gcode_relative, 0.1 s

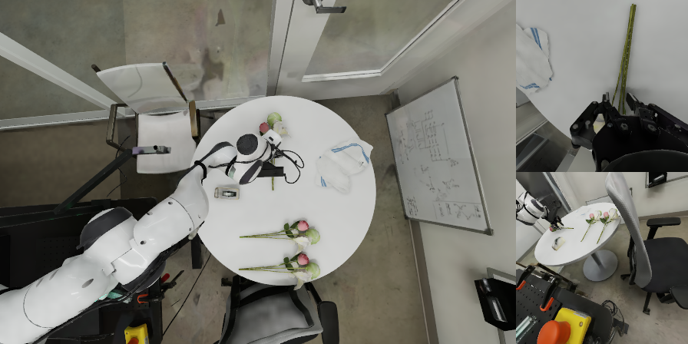R 703 424 23, 31 1 -95, -95 5 -31, 45. Camera 622 292 961, 0 7 -100, 100 -8 0

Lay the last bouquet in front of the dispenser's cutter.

G91 G1 X0.0 Y0.0 Z0.0 A0.0 B0.0 C0.0 S45.2
